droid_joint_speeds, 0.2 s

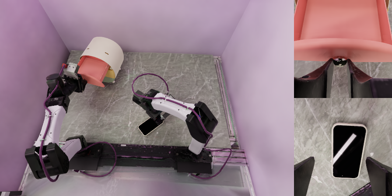R joints 54 99 72 -66 24 102, 204 -82 86, 29 -28 -91, -73 -68 -3, 89. L joints 14 59 42 -8 26 11, 334 315 212, 90 -23 -37, -25 -97 1, 22. Camera -162 -49 974, 47 1 -88, 4 -100 1

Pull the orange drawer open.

[-0.70, -0.31, 0.05, 0.34, 0.17, -1.49, 0.00, 0.00, 0.00, 0.00, 0.00, 0.00, 0.00, 0.94]
